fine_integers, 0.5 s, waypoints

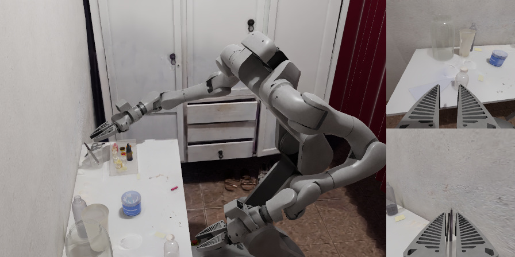R 524 -501 151, 95 26 -20, 26 -97 0, 23. L 339 230 139, 76 -35 -55, -42 -91 0, 41. Base. Camera 772 1147 1299, -33 -75 -56, -91 40 0
52374,-50106,15088,-22916,-3027,-18725,2257,33906,23048,13877,25427,-5569,13656,4140,0,0,0

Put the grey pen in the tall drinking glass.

44422,-52252,20389,-22917,-3084,-18724,2436,33904,23046,13901,25424,-5569,13662,4249,0,0,-3
